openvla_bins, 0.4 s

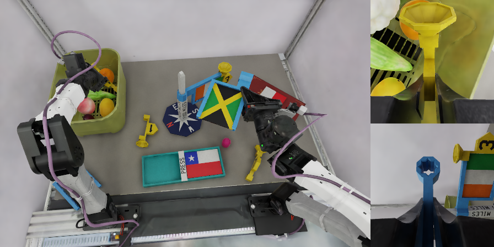R 190 -102 621, -5 -89 46, 0 46 89, 14. L -351 -185 848, -11 -38 92, 71 -68 -20, 14. Camera 816, -1 -45 -89

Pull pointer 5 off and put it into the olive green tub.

128 128 128 128 128 128 0 128 127 128 128 129 129 0
